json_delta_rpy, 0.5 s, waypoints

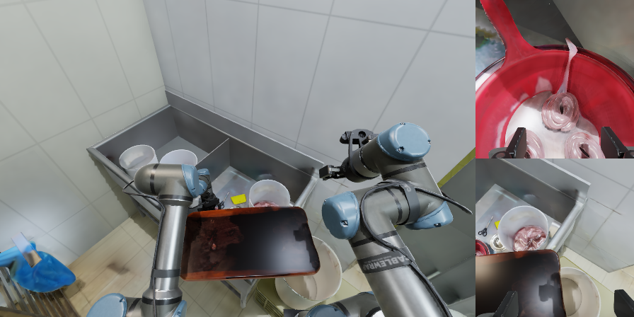R 372 -368 777, 45 -1 -89, -1 -100 1, 88. L 549 124 119, -54 -17 -82, -48 86 14, 71. Camera -84 -68 1323, 69 4 -72, 5 -100 0

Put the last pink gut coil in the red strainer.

{"left": {"position": {"x": 32.4, "y": 10.1, "z": 48.5}, "rotation": {"roll": -0.1, "pitch": 0.1, "yaw": 0.0}, "grip": 1.00}}
